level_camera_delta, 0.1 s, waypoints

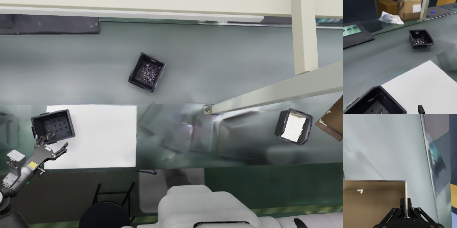R 826 754 122, 14 79 60, 29 -62 73, 3. L -369 865 -51, 42 58 69, 87 -2 -50, 70. Camera 1016, 10 99 7, 100 -10 0

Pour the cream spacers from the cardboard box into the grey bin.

R500498500500500500497
